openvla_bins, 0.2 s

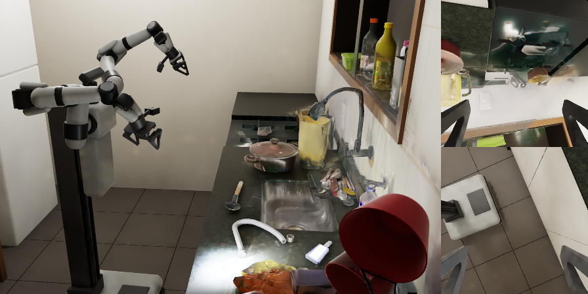R -270 -9 1600, 20 72 67, 88 17 -45, 90. L -172 -380 2147, 57 66 49, -18 -48 86, 89. Base. Camera 785, 0 -94 -34

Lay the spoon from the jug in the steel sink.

128 128 128 128 128 128 253 128 128 128 128 128 128 253 135 125 128
